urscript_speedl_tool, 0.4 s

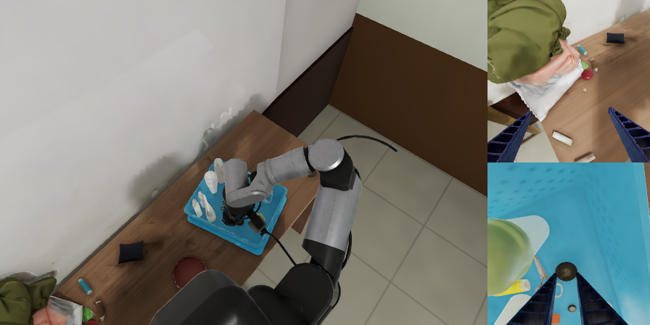R -34 1035 365, 4 100 -4, -72 0 -69, 29. L -485 859 -167, -26 59 77, 94 0 33, 103. Camera 1063, -1 87 50, 100 2 0

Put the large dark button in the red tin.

speedl(in_tool([-0.018, 0.032, -0.068, 0.00, 0.00, 0.00]), a=5) # right
rq_move(199) # right
speedl(in_tool([0.000, 0.000, 0.000, 0.00, 0.00, 0.00]), a=5) # left
rq_move(0) # left
